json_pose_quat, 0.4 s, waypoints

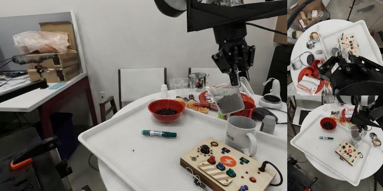R 638 -182 241, -9 -36 -93, -95 32 -4, 27. Camera 166 -343 403, 59 71 -39, 75 -66 -7
{"arm": {"position": [0.638, -0.182, 0.241], "rotation": [0.142, 0.571, -0.799, 0.124], "gripper": 0.027}}

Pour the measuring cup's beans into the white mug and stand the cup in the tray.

{"arm": {"position": [0.680, -0.230, 0.236], "rotation": [0.176, 0.697, -0.665, 0.202], "gripper": 0.000}}
